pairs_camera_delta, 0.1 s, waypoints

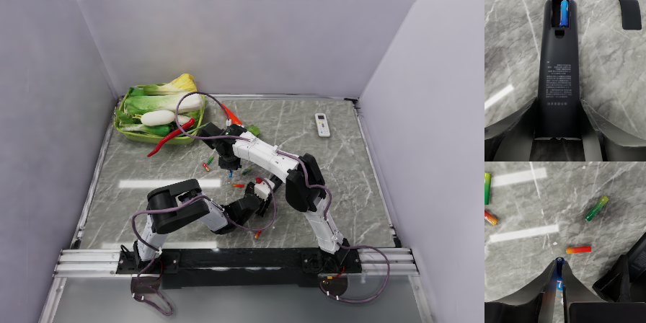R -39 17 992, 7 11 99, 99 10 -8, 9. L 81 131 1020, 57 -44 69, 78 54 -31, 47. Camera 953, 2 -52 -85

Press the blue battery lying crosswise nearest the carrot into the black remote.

R: position x=+57 y=-26 z=+8 rotation rx=+5.4 ry=+3.9 rz=+5.9 grip=-9 | L: position x=+0 y=+0 z=+0 rotation rx=+0.0 ry=+0.2 rz=+0.3 grip=-46
